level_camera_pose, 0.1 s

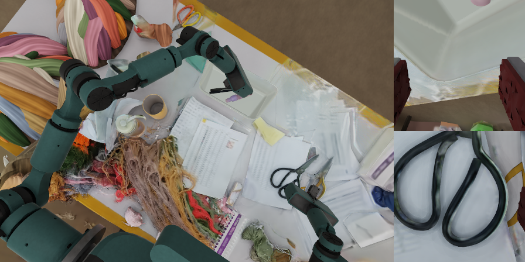R 374 850 -123, 16 94 31, 83 4 -56, 56. L 172 789 257, 50 86 -3, -33 23 92, 38. Camera 972, 0 99 11, 100 0 0
R593712219516594531583504444056 L543697314550586497467523592038

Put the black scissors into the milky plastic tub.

R590712224522593529579500439055 L544697314550587497467522592037
